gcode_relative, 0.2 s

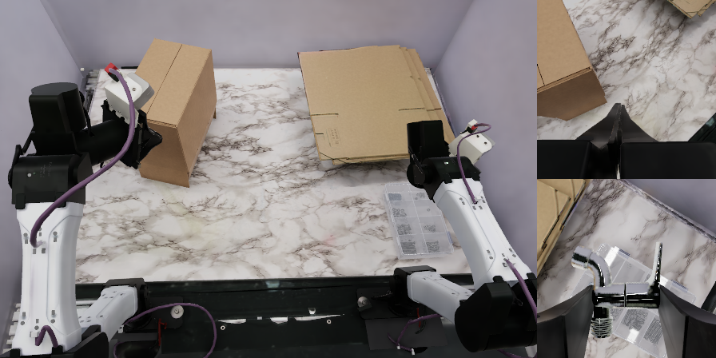R 231 -397 175, 39 -71 -59, -86 -51 6, 62. L 245 218 346, 68 -60 -42, -66 -75 0, 0. Camera -193 53 933, 50 -6 -86, -5 -100 4

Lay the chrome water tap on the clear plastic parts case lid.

T1 G91 G1 X-11.4 Y-1.2 Z-20.0 A0.0 B-1.6 C-0.1 S21.4
